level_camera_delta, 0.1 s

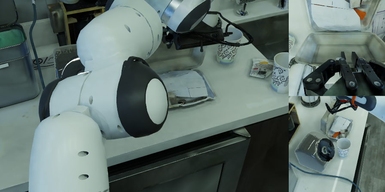R 90 690 993, -17 89 42, -95 -4 -30, 22. Camera 859, 0 68 74, 100 0 0

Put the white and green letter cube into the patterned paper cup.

R500497483489523501521
